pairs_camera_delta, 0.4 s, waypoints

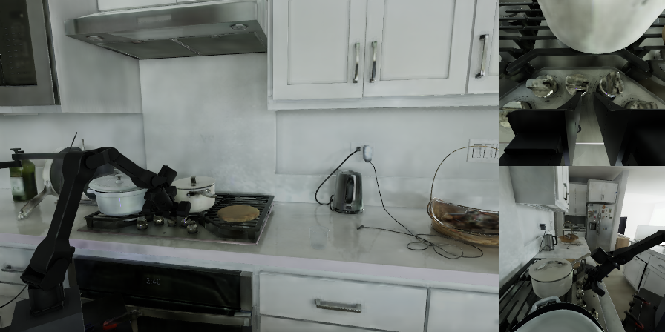R -313 210 1185, 13 65 75, 98 3 -20, 17. Camera 456, -1 -99 -17

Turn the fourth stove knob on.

position x=+24 y=-1 z=-4 rotation rx=-0.1 ry=+0.0 rz=-0.6 grip=+3
